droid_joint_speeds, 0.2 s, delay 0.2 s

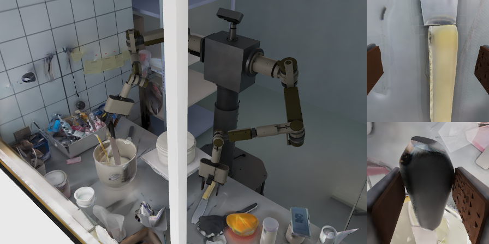R joints -4 68 -75 -120 -84 -17, 691 -297 282, 40 -23 -89, -85 26 -45, 38. L joints 24 55 -86 -64 70 -72, 541 300 59, 14 0 -99, 27 -96 4, 77. Camera 1584 1051 1366, -61 -55 -56, -67 74 0

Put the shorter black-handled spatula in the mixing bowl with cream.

[-0.04, 0.26, 0.31, -0.06, -0.11, -0.11, 1.00, 0.03, 0.09, 0.13, 0.00, 0.03, 0.04, 0.10]
